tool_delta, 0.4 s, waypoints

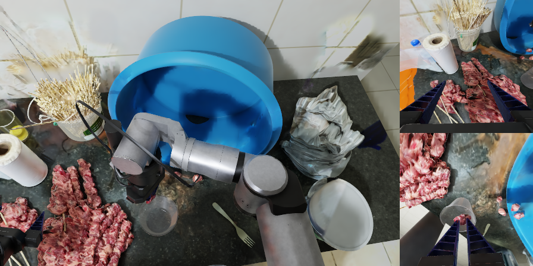R -49 814 201, -1 99 -13, 54 12 83, 17. L -364 763 139, 7 58 81, 99 2 -10, 103. Camera 959, 10 89 45, 99 -12 0

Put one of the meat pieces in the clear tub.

R467476487486482489494
